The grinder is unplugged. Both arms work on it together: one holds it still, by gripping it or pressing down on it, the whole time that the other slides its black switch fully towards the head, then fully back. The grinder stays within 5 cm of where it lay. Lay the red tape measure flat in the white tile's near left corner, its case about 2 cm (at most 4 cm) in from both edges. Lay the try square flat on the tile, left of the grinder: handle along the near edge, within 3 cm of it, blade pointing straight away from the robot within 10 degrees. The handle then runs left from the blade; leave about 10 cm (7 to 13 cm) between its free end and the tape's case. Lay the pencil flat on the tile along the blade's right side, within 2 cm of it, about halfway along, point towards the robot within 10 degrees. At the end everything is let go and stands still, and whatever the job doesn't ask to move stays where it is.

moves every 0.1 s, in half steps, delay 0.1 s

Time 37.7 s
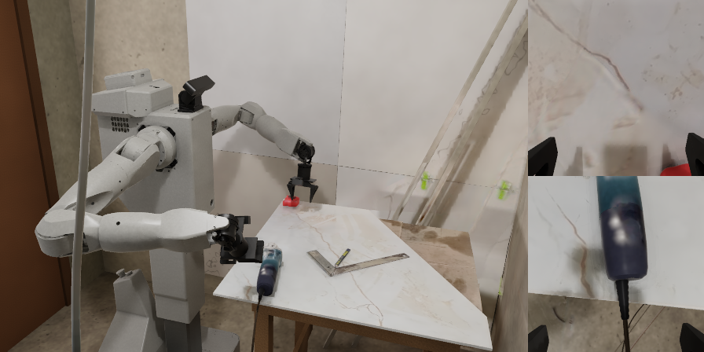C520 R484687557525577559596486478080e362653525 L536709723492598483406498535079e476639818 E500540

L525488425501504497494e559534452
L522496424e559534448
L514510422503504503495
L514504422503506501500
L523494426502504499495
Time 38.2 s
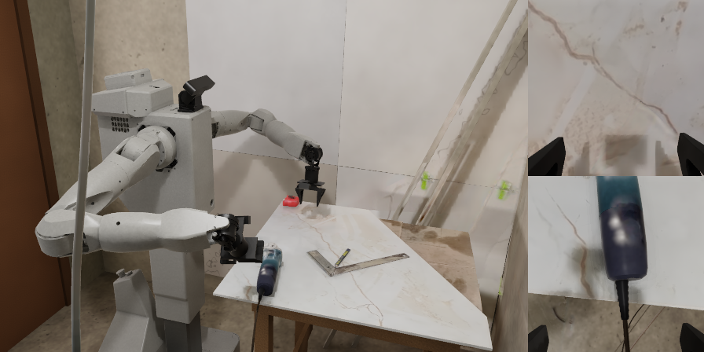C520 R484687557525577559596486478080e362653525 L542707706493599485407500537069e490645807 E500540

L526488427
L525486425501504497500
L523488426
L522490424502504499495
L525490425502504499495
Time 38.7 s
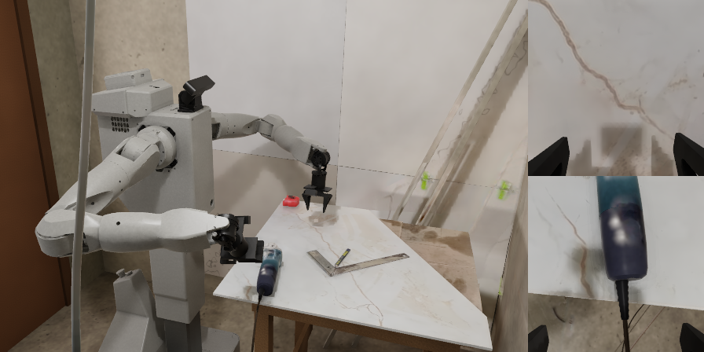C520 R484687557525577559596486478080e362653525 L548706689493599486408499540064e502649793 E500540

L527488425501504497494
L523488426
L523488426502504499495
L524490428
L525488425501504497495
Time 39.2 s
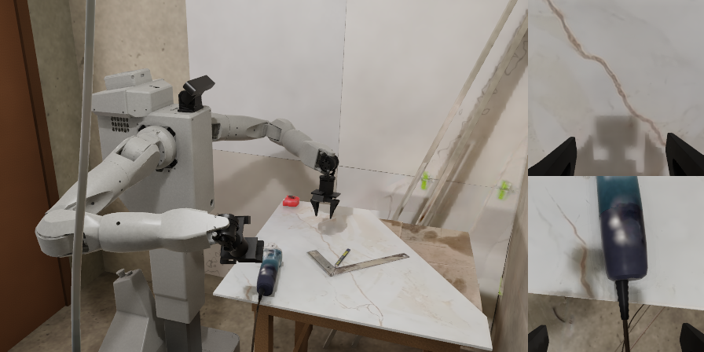C520 R484687557525577559596486478080e362653525 L554705672493599488409499542055e512650777 E500540

L523486426
L523488426502504499495
L523488426
L524488423501504497500e529478424
L522488424e527474425
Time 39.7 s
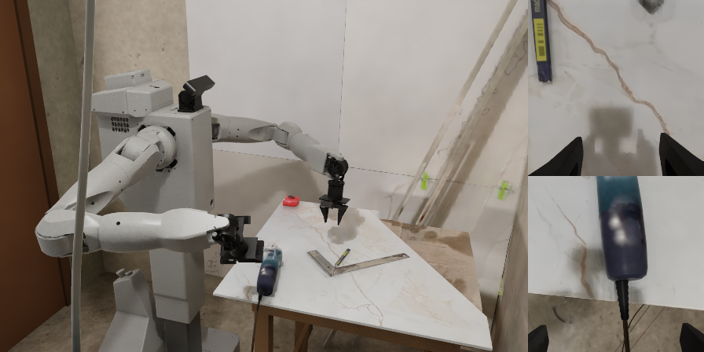C520 R484687557525577559596486478080e362653525 L560703656494599489410499543047e519650761 E500540

L524482423501504497494
L525482425501504497494
L514486452
L508492460
L512496465502504499500
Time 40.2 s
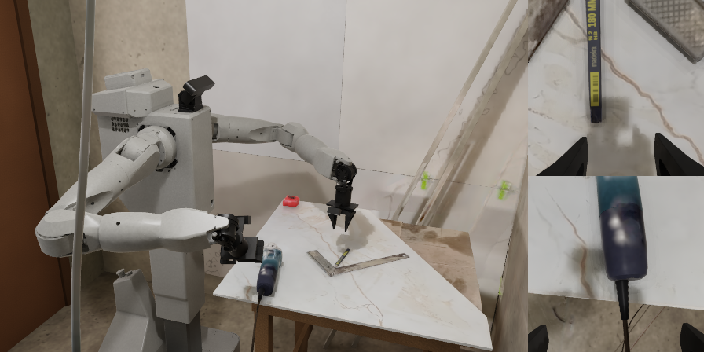C520 R484687557525577559596486478080e362653525 L565702639495599491411499546041e524646743 E500540

L518496463e508482458
L508494466e506480465
L503496476
L503506489
L505512494
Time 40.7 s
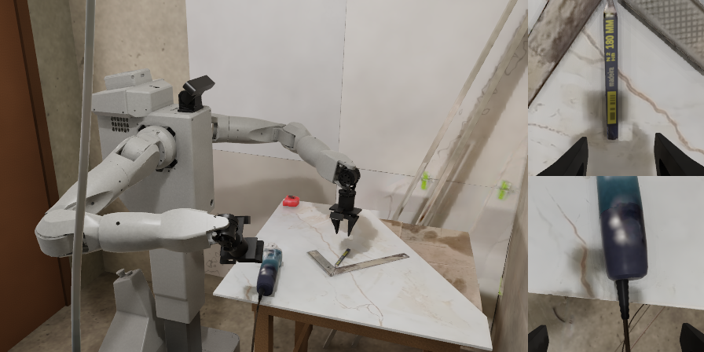C520 R484687557525577559596486478080e362653525 L567703633495600493412499547041e525644736 E500540

L505512494500502500500
L502512493
L497514490
L498516492
L501510496
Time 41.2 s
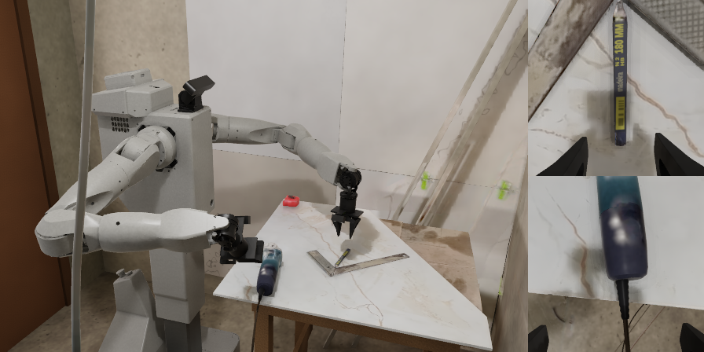C520 R484687557525577559596486478080e362653525 L568705631495600492412500548041e525645734 E500540

hold
hold
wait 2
L499520498
L499542496
L494562495
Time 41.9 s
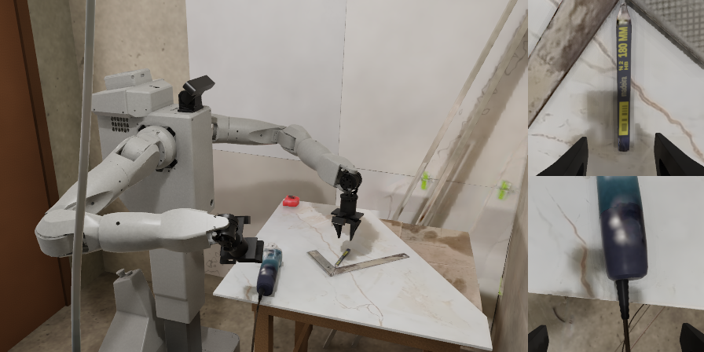C520 R484687557525577559596486478080e362653525 L568706630495600491412500548041e525646733 E500540

L491572497
L492566496
L494560495503500501500
L495544497
L497530497e491528492
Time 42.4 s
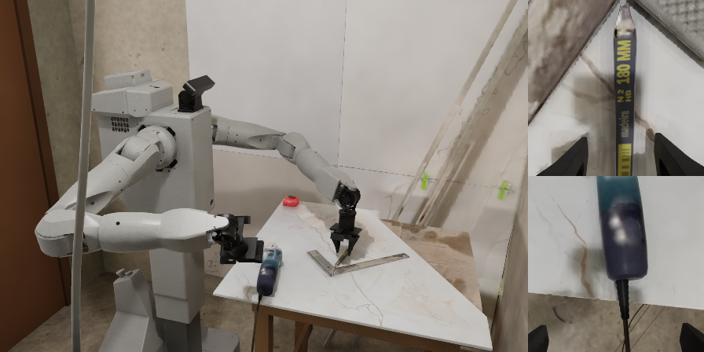C520 R484687557525577559596486478080e362653525 L568722629495600492412499547041e523654731 E500540

L497520499e492524496
L496520499
L496514499
L497510499
L499508498500500500460
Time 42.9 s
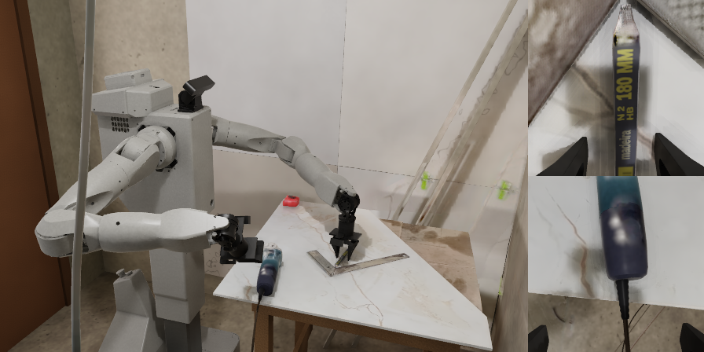C520 R484687557525577559596486478080e362653525 L568726629495600493412499547041e522658729 E500540

L497508499500500500460
L494508502501500502474
L492508502501500502489
L492508502501500502489
L495508504501500502489
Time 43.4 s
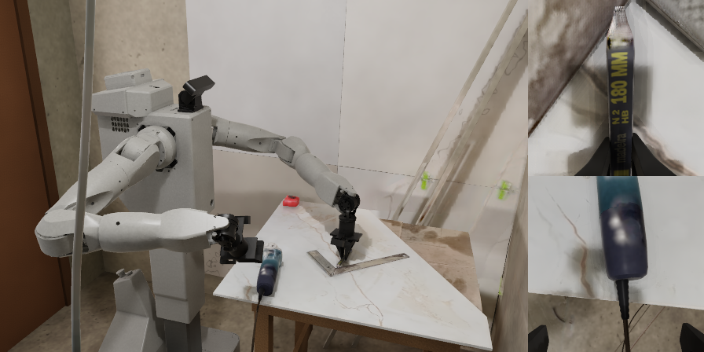C520 R484687557525577559596486478080e362653525 L568726628497600492412501547012e522658729 E500540

L495490504
L495470504
L494454502
L506442498
L511454501
L514470498
L511486501
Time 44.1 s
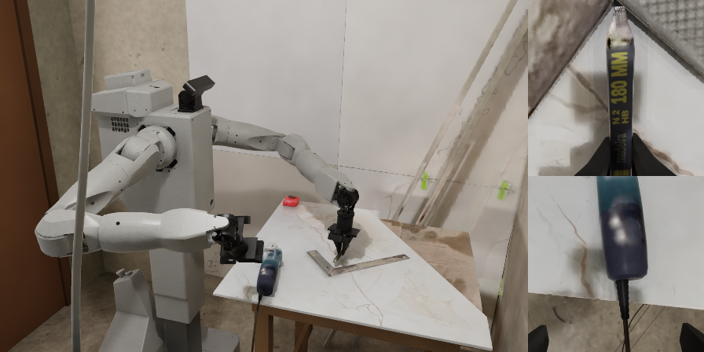C520 R484687557525577559596486478080e362653525 L566721628494600493413498548012e523656730 E500540

L508488500
L506490500
L506490500
L507492502
L504494501
L502496499
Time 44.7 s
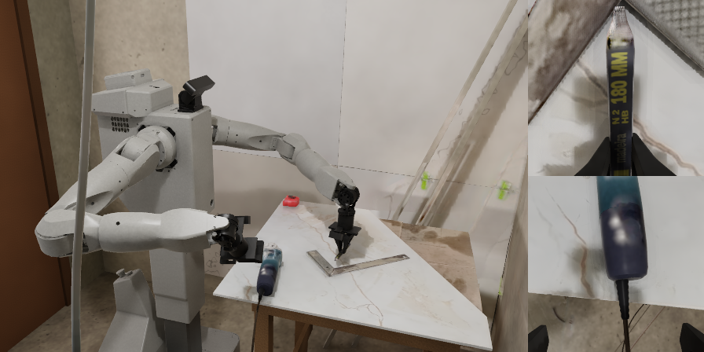C520 R484687557525577559596486478080e362653525 L566719628495600492412499548012e523655730 E500540

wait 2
L491498511500512500490
L480498523500526500490
L473500536502534499490
L471500542502536499490
L469500541500538500490
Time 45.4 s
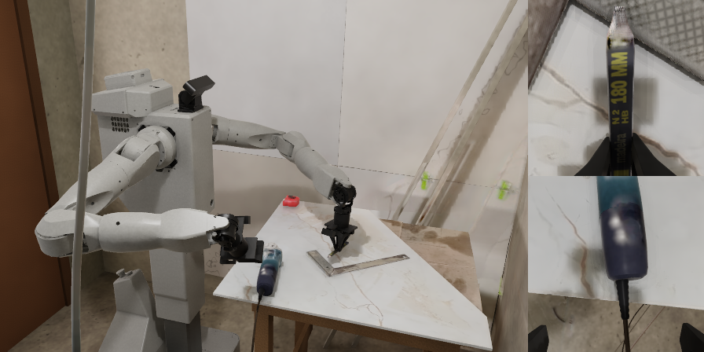C520 R484687557525577559596486478080e362653525 L562719633494600494422499563012e523654735 E500540

L469498541500540500490
L471498541500538500490
L471498541500538500490
L471498541500538500490
L469500541502538499490e490508543
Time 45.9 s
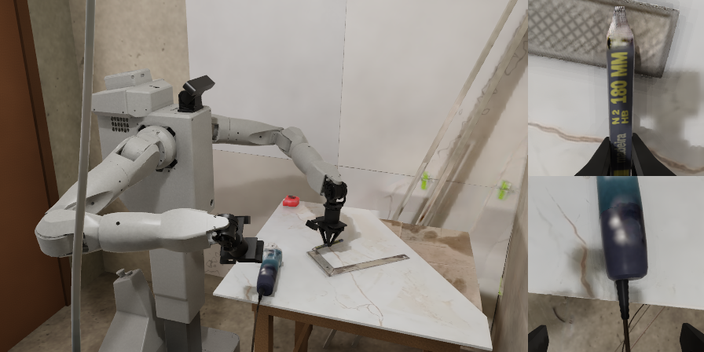C520 R484687557525577559596486478080e362653525 L554719642491600495448499586012e523652746 E500540

L469500541500538500490e490510541
L466504538500538500490
L463508541501538502490
L467506542500538500490
L469500541500540500490
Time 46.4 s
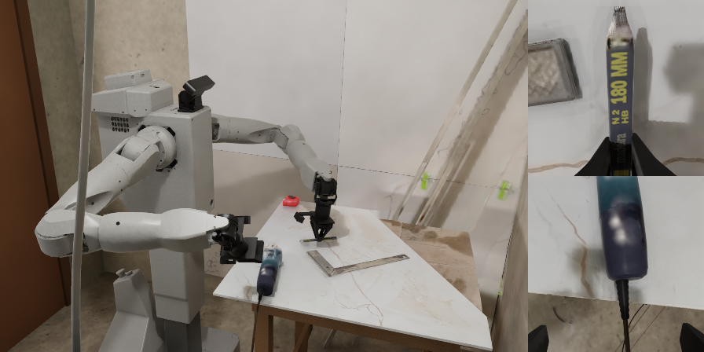C520 R484687557525577559596486478080e362653525 L546719651491600499480499598012e521651755 E500540

L469500541500538500490
L468500539500538500490e485508538
L468500539500538500490e485510538
L467506542500538500490
L466510540503536501490
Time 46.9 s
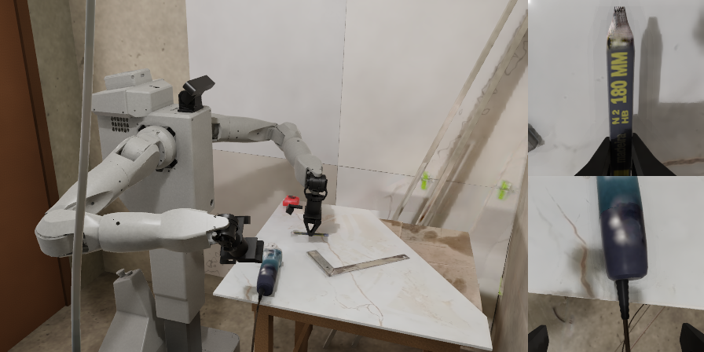C520 R484687557525577559596486478080e362653525 L539717659492600501512500599012e518651763 E500540

L477510526501522502490
L489516512500510500490
L494526506
L495526504501504502490
L495524504e492526502
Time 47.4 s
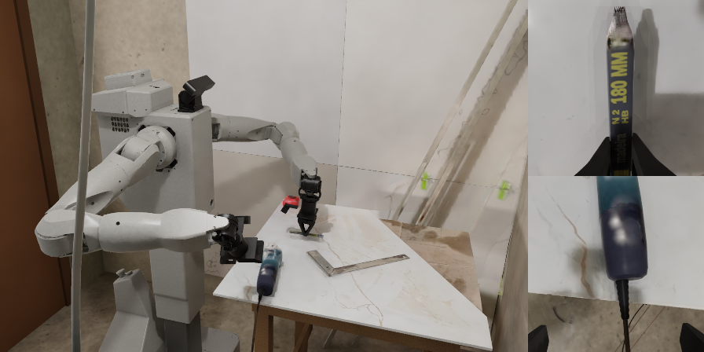C520 R484687557525577559596486478080e362653525 L535721665492600503529499596012e516652768 E500540

L495522504500504500490e492526502
L495520504
L497516503
L498516501
L498518501
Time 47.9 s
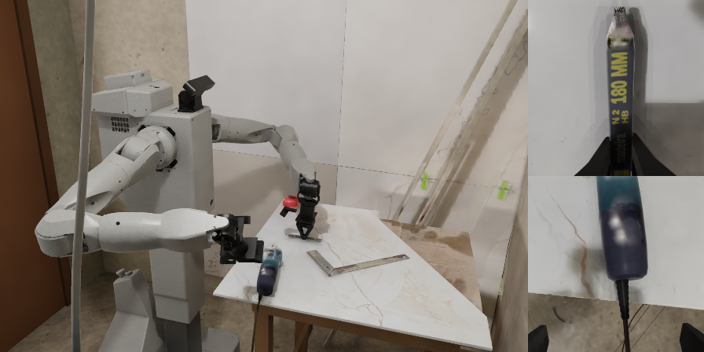C520 R484687557525577559596486478080e362653525 L534724666492600504531499595012e515655769 E500540

L498514501501500502514
L500508500501500502510
L500504500500502500507
hold
L497502499
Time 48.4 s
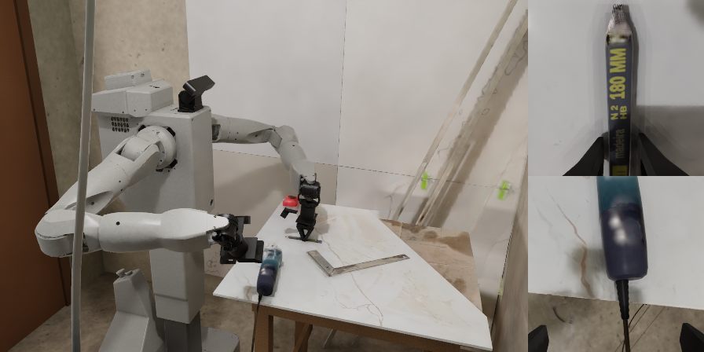C520 R484687557525577559596486478080e362653525 L534726666492600503531499595021e515656769 E500540

L497504499
L497502499
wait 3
L500476500
L500452500
L510440486501494502500
L527436471498488501500
L541448458499484498507
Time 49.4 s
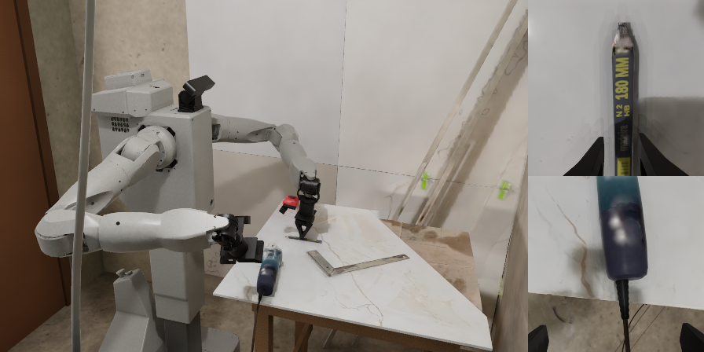C520 R484687557525577559596486478080e362653525 L532722666489599504531499595021e515654769 E500540

L536462447500482500507
L537470443499482503508
L537472443499482503505e523474445
L540472446500480500507e522470443
L543464443499480498505
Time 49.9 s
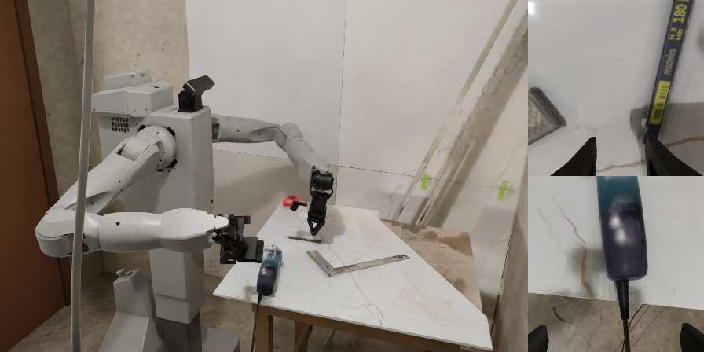C520 R484687557525577559596486478080e362653525 L542713655487599502516500599030e520651758 E500540

L540464439498482501507
L540468441499482503505
L539470444501480502507
L538470442501480502505e514472437
L536468441501482502508e512468438
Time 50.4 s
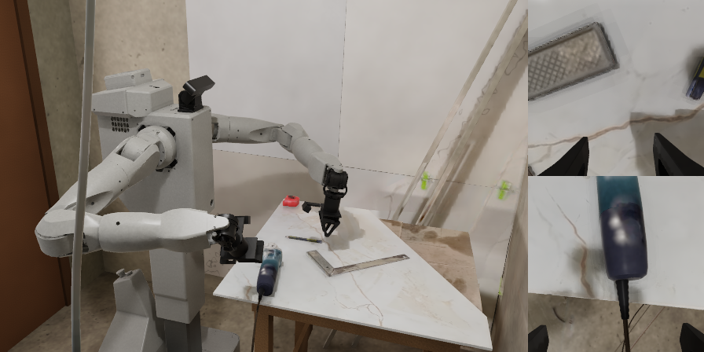C520 R484687557525577559596486478080e362653525 L553707641486599500496500600041e524647743 E500540

L540462439498482501506
L538468442498480501507
L537470444501480502505
L537470444501480502507
L534470441498482501505
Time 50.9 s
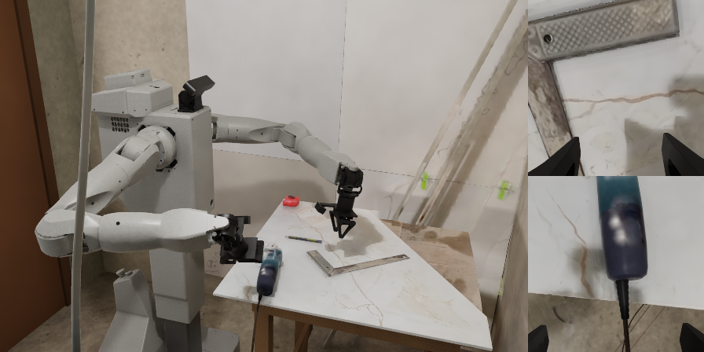C520 R484687557525577559596486478080e362653525 L563701629484599498479499598052e526643729 E500540

L521476460500490500500e501474456
L517482467501490502505e500474460
L522478468500488500505
L523482468500486500500
L514486471498492501500
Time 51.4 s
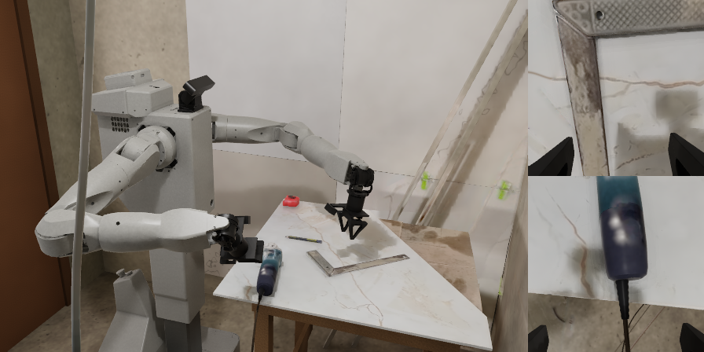C520 R484687557525577559596486478080e362653525 L569698621484599496468498595059e526639718 E500540

L506496477498494501500
L502504487500494500500
L501510491500492500500
L501510489500494500500
L499510490499494503500
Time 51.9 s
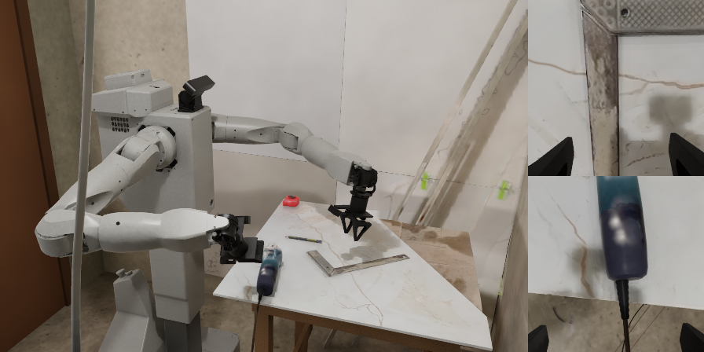C520 R484687557525577559596486478080e362653525 L571697617484599494463500593059e525639714 E500540

L499512490
L498510492500496500500
L498504494
L499498496
L499498496
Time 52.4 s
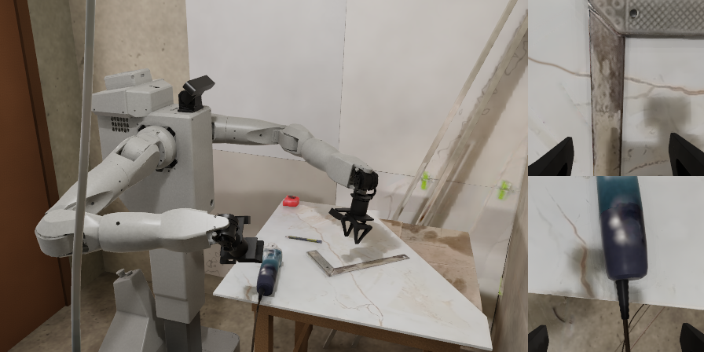C520 R484687557525577559596486478080e362653525 L571699616484598493460500592059e525641712 E500540

L499498496
L499498496
L499498498
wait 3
L496520495
L495544489
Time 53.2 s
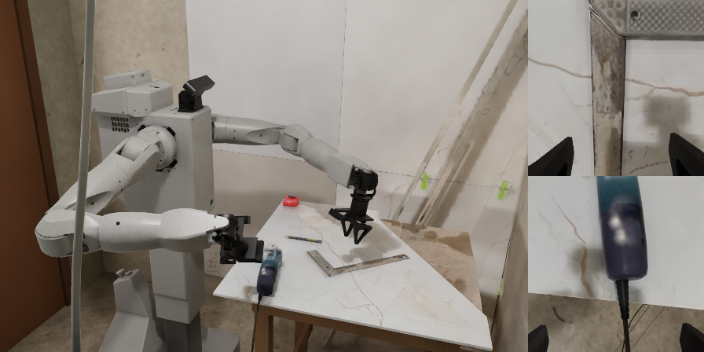C520 R484687557525577559596486478080e362653525 L571699615484598493460500592059e525641712 E500540

L489564485501502502500
L485574484
L485572486501504502500
L487568485
L490564488501504502500e485548479
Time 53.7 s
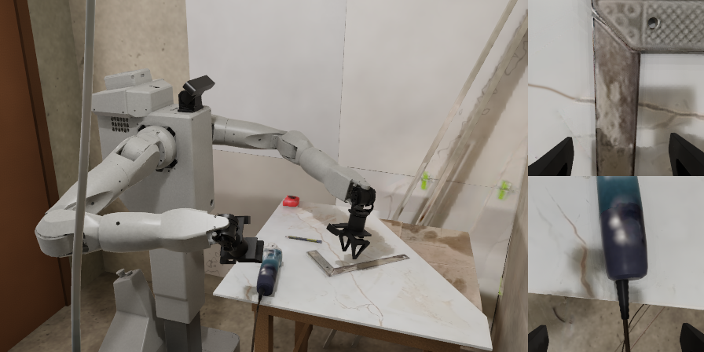C520 R484687557525577559596486478080e362653525 L569714612484598493461500592059e523647708 E500540

L489562491e484550482
L484552495
L487538498
L496522499
L498516501
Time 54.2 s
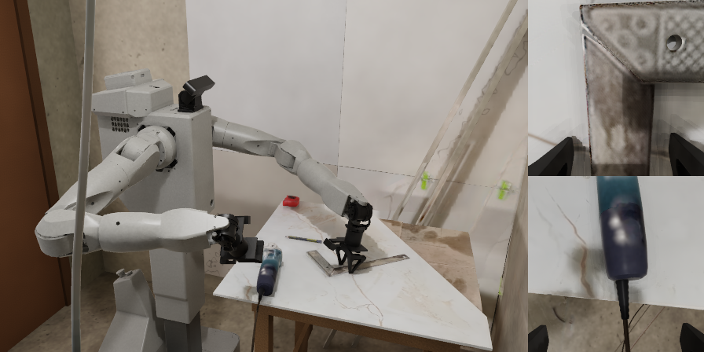C520 R484687557525577559596486478080e362653525 L567725610483598494462499593059e520655705 E500540

L499514498
L499514498
L499518498
L499520498e493520498
L499520498499500498460e494520500
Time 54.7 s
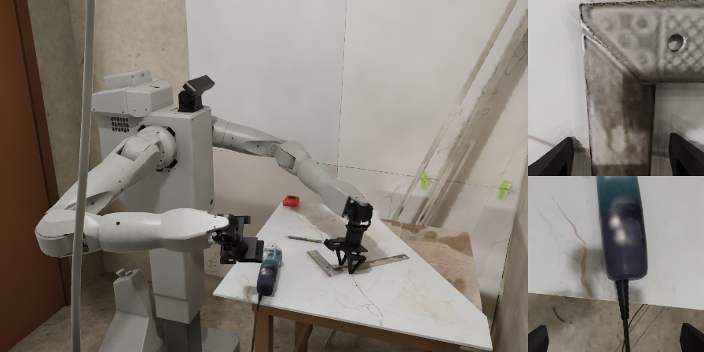C520 R484687557525577559596486478080e362653525 L567726610483598494463499593059e520656704 E500540

L494520502500500500460
L493518504501500502460
L494518506503500501463
L494518508503500501463
L492518507503502501463
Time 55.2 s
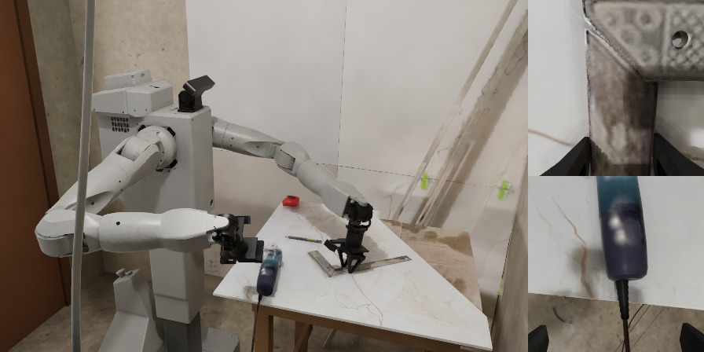C520 R484687557525577559596486478080e362653525 L568726609484598493462501593038e520657704 E500540

L494496508
L494476508
L494456506
L499438503
L506432500
L511424496
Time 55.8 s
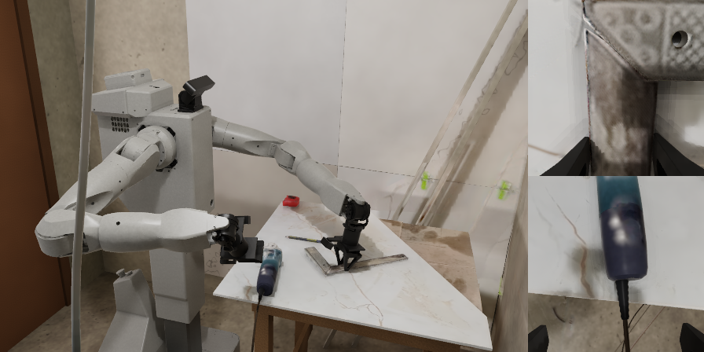C520 R484687557525577559596486478080e362653525 L565723610483598496464498593038e520656705 E500540

L510446499
L504472501
L503488503
L503490503
L503492501
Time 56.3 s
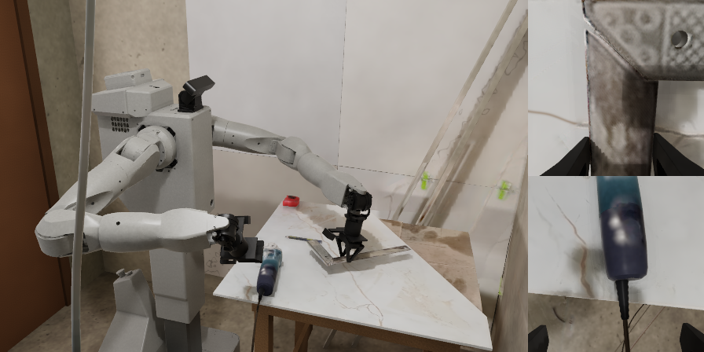C520 R484687557525577559596486478080e362653525 L566715610484599495464499593038e522652706 E500540

L503490501
L503492501
L503492501
L502494499
L502494499
L499496498
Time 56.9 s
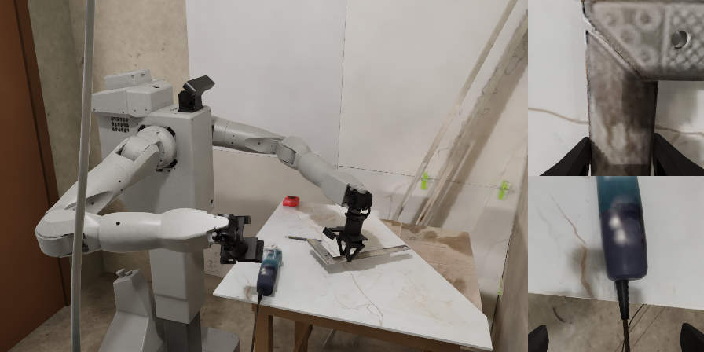C520 R484687557525577559596486478080e362653525 L566715610483598495463499593038e522652707 E500540

hold
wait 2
L488502516500504500490
L475504533500508500490
L466506552500512500490
L466510565500514500490
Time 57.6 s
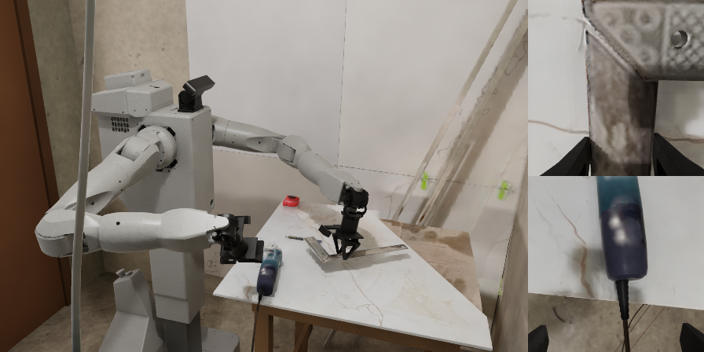C520 R484687557525577559596486478080e362653525 L563714611483598495467499594038e523652710 E500540

L465512570500514500490
L462512566500514500490e507492575
L461512562500516500490e504492572
L459510563501516502490
L463504562500514500490
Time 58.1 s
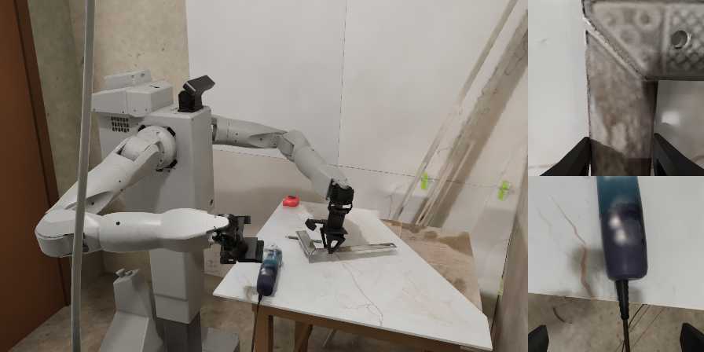C520 R484687557525577559596486478080e362653525 L552716627482598497480499598038e524651730 E500540

L463504562500514500490
L459508563500516500490
L459510563500516500490
L459510563500516500490
L461512562500516500490
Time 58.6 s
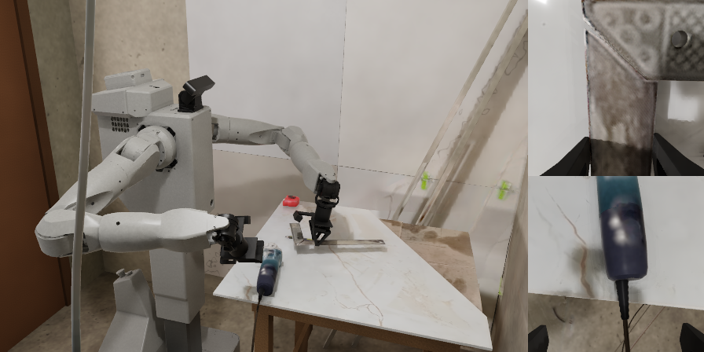C520 R484687557525577559596486478080e362653525 L542716641482598499493499600038e523650745 E500540

L460512561500514500490
L458510561500514500490
L456510562500516500490
L456510562500516500490
L456510562500514500490e477514560
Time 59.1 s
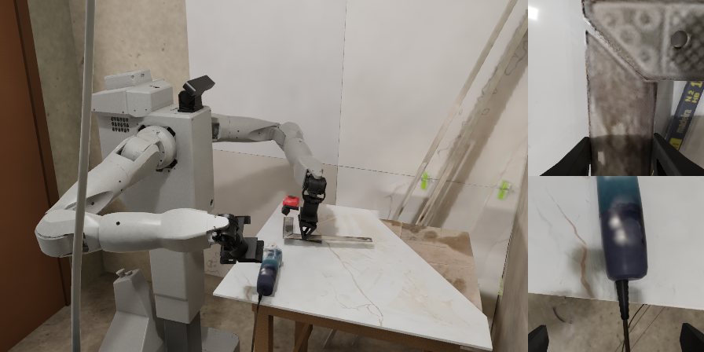C520 R484687557525577559596486478080e362653525 L531717655482598502507500600038e520650760 E500540

L456510562500514500490e475516560
L454514562501516502490
L455514564501516502490
L457510564501516502490
L458508561500514500490
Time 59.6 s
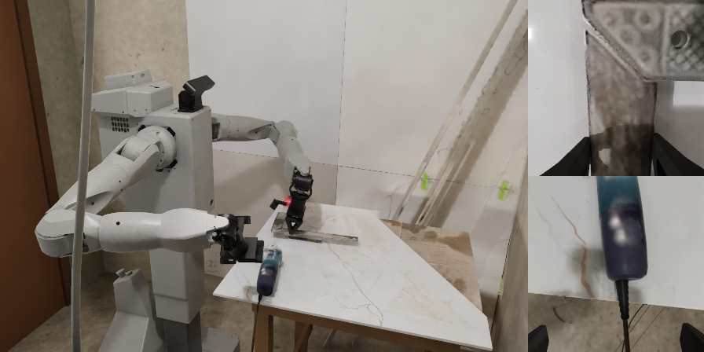C520 R484687557525577559596486478080e362653525 L521718668482598504519500598038e514651772 E500540

L461512556500512500490
L467514548500512500490
L474514537501510502490e475516533
L482522522e481524520
L487530512
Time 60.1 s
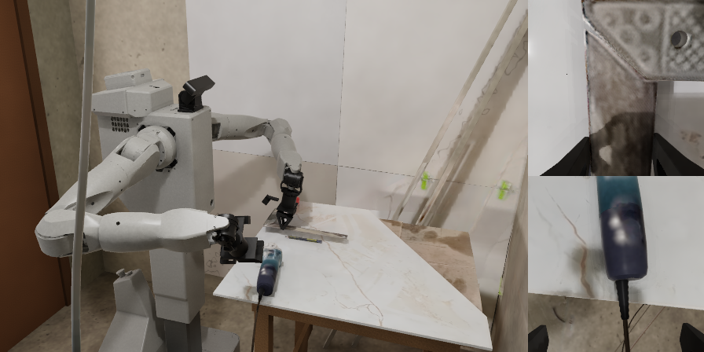C520 R484687557525577559596486478080e362653525 L513719680483598505529500596038e508651783 E500540

L490530509
L492524507
L495520506500502500490
L497516505
L499516503
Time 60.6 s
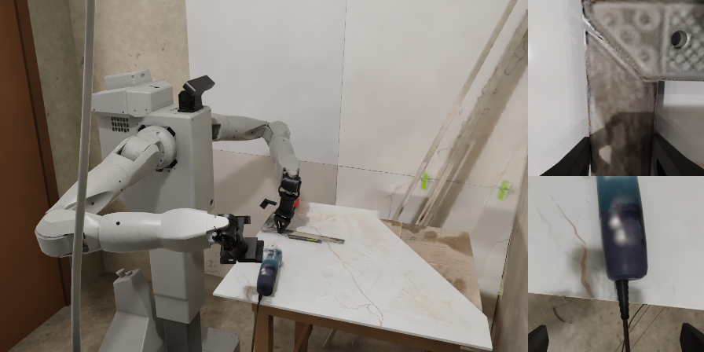C520 R484687557525577559596486478080e362653525 L511724682482598506530500595038e507654785 E500540

L499518503
L499520503
L497514503500502500517e494518500
L497510503500502500517e494516500
L495512504501500502516
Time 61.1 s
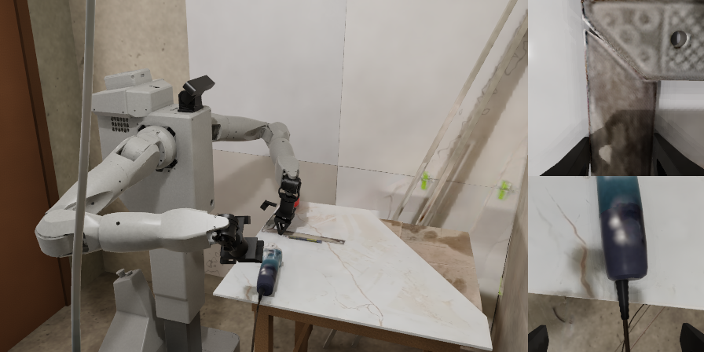C520 R484687557525577559596486478080e362653525 L512726681483598505531500595044e506656785 E500540

L496508501
L498506501
L499508503
L498506501
L498504501
L499504503
L498504501
L498504501
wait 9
L499480503
L501456502
L503436501
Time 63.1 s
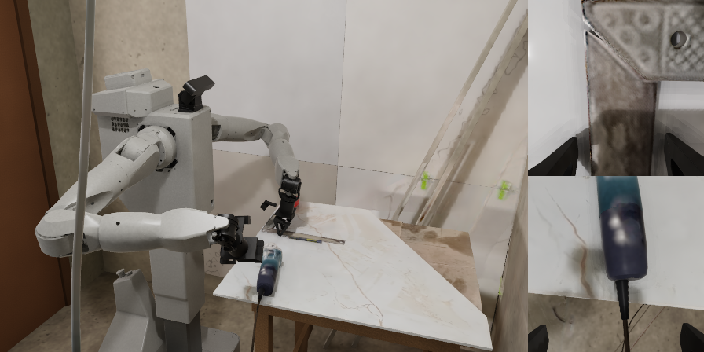C520 R484687557525577559596486478080e362653525 L511726682482598506531500595054e506656785 E500540

L505424496
L509418495
L505420496
L504426499
L504430499e513446500
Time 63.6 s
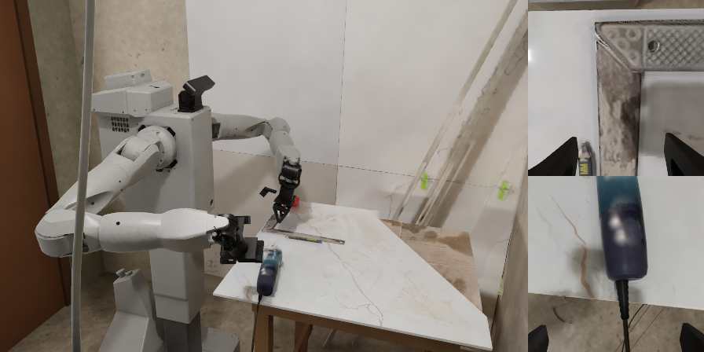C520 R484687557525577559596486478080e362653525 L511710682481598506531500595054e507650786 E500540

L504456499e511456501
L508472498
L505482496
L499492498
L499494498
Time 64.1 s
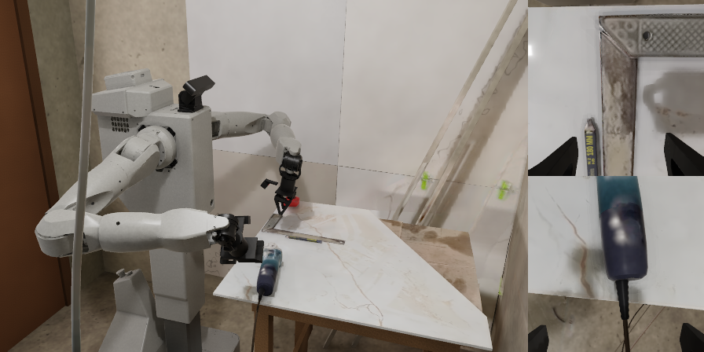C520 R484687557525577559596486478080e362653525 L512703682483598506531500595054e508644786 E500540

L499494498
L499492498
L499494498
hold
hold
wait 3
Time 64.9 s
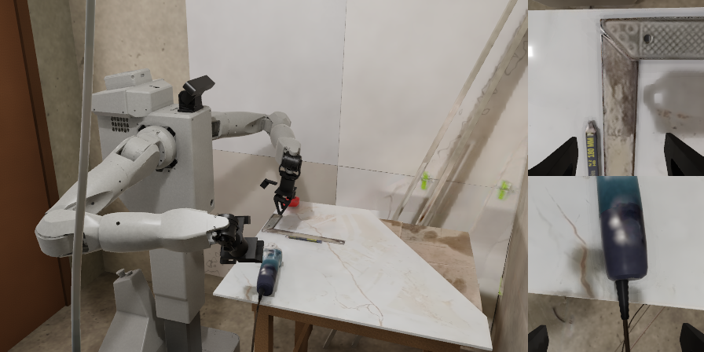C520 R484687557525577559596486478080e362653525 L512703682483598506531500595054e508644786 E500540

hold
hold
hold
hold
hold
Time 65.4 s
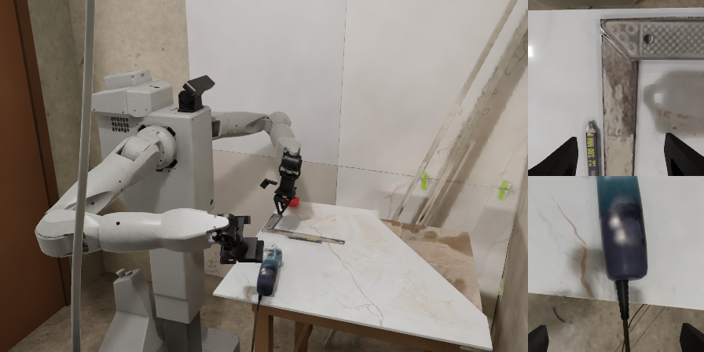C520 R484687557525577559596486478080e362653525 L512703682483598506531500595054e508644786 E500540

hold
hold
hold
hold
hold
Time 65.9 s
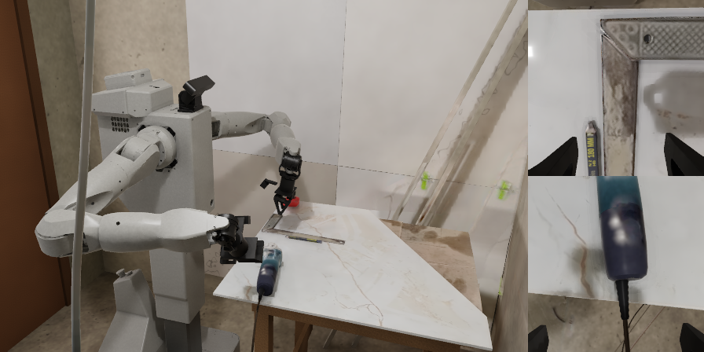C520 R484687557525577559596486478080e362653525 L512703682483598506531500595054e508644786 E500540

done
